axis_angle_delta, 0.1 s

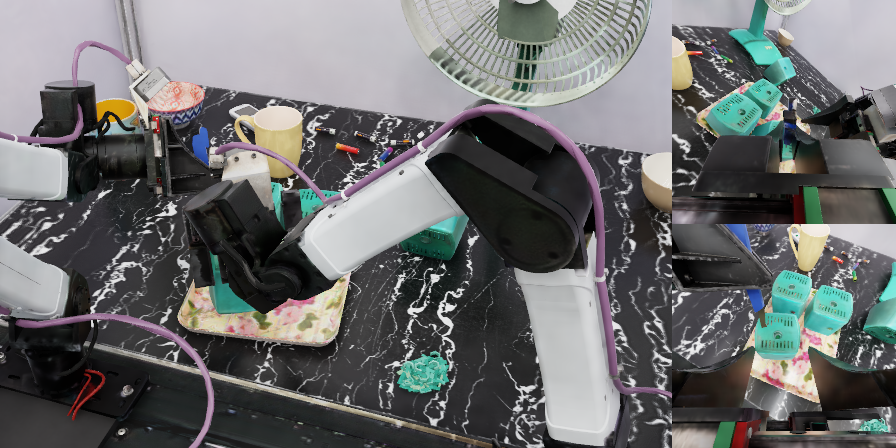R 189 141 110, 82 45 -36, 50 -87 4, 86. L 246 201 170, 55 -83 -11, -72 -53 44, 11. Camera -475 -183 714, 76 23 -61, 30 -95 0

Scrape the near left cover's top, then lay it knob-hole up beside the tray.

right position: -0.6 0.5 0.4; rotation: 0.54 0.17 0.82 3.5; gripper: 8.6
left position: 0.0 0.0 0.0; rotation: 0.47 0.77 0.43 0.1; gripper: 0.0
